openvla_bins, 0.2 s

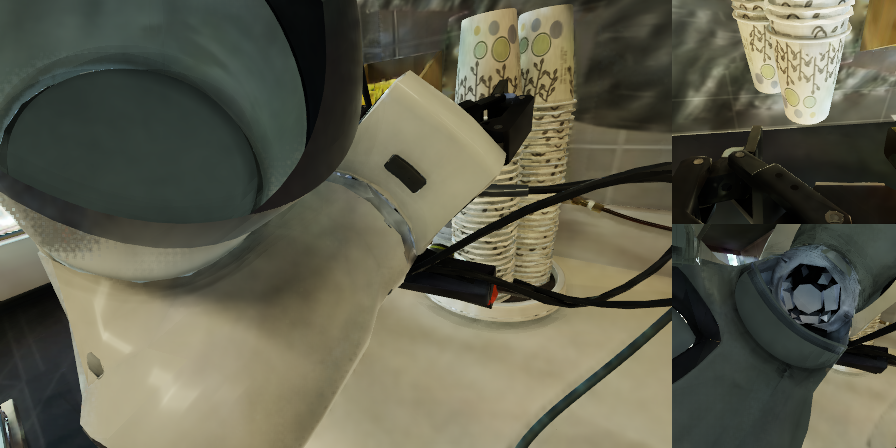R 114 -127 321, 52 -63 57, -81 -15 57, 88. Camera 338, -12 -92 -38

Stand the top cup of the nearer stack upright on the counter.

128 128 128 128 128 128 254
